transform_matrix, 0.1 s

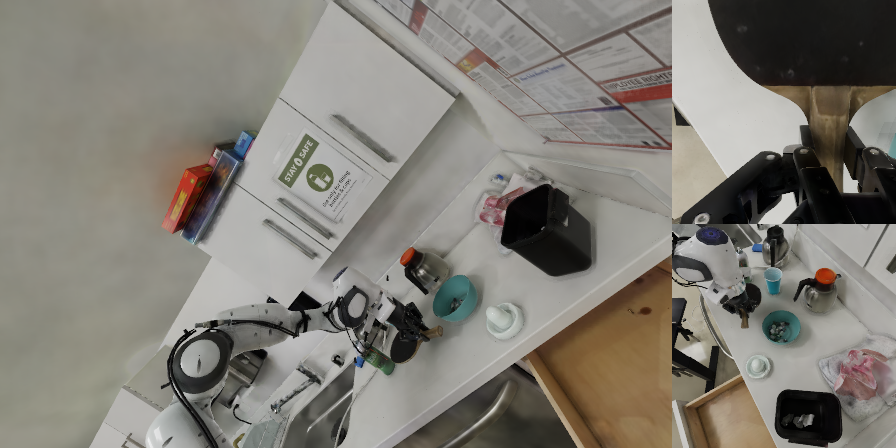R 576 45 97, 1 2 -100, 100 1 1, 26. Camera 108 -664 597, 66 75 -7, 40 -43 -81
matrix: -0.011 1.000 0.013 0.576 1.000 0.011 0.018 0.045 0.018 0.014 -1.000 0.097; gripper: 0.026

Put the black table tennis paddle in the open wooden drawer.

matrix: 0.005 1.000 -0.003 0.571 1.000 -0.005 0.001 0.044 0.001 -0.003 -1.000 0.099; gripper: 0.000
